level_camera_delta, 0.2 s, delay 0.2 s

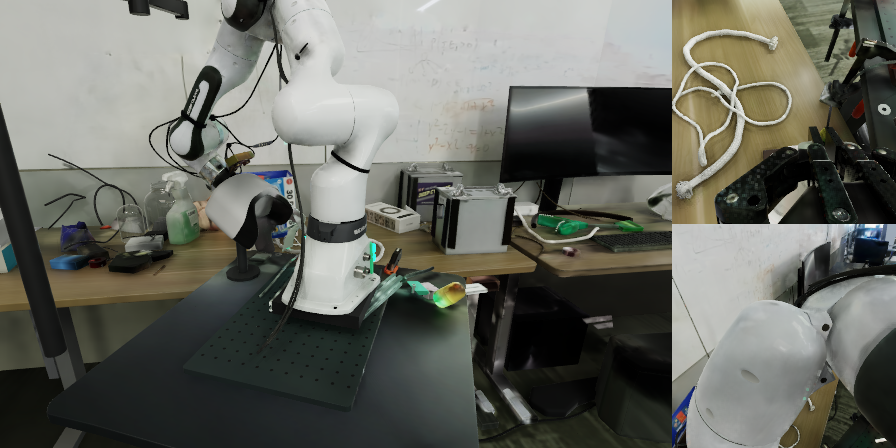R -223 354 1107, 73 67 -16, -16 -6 -99, 11. Camera 525, 0 33 94, 100 0 0

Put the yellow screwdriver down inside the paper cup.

R488537519507501501489
